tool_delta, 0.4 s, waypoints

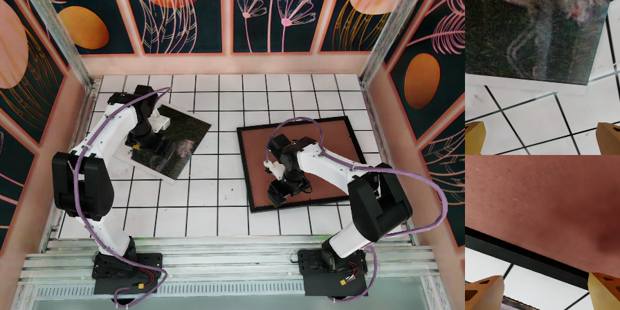R 175 899 361, -1 99 -13, 84 8 53, 60. L -252 823 488, 1 100 5, 93 1 -36, 78. Camera 948, 0 87 50, 100 0 0

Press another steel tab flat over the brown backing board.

R496498509501499502500 L500500500500500500501
